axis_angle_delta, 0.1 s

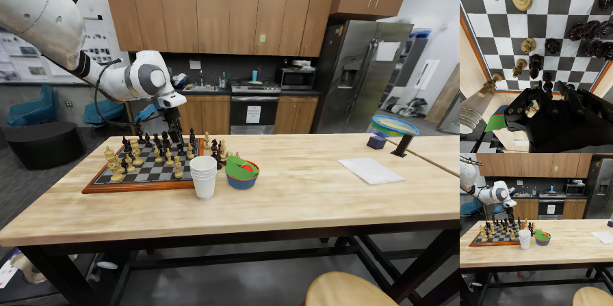R 669 -170 67, 3 -20 -98, 96 26 -3, 44. Camera 36 -457 413, 86 11 -50, 14 -99 3

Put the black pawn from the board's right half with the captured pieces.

position: -0.1 -0.1 -1.1; rotation: 0.14 -0.50 0.86 2.0; gripper: 4.4
